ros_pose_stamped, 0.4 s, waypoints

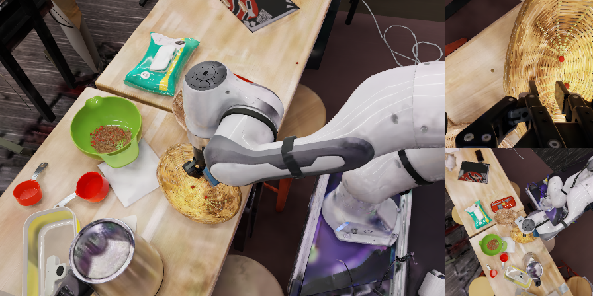R 375 117 74, 0 2 -100, 59 81 1, 26. Camera 215 482 848, 17 -49 -86, -95 -33 -1
pose: {position: {x: 0.3752, y: 0.1166, z: 0.0740}, orientation: {x: -0.308, y: -0.951, z: -0.007, w: 0.003}}
gripper: {position: 0.0262}

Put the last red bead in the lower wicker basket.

pose: {position: {x: 0.3511, y: 0.0385, z: 0.1239}, orientation: {x: -0.307, y: -0.952, z: 0.002, w: -0.001}}
gripper: {position: 0.0255}
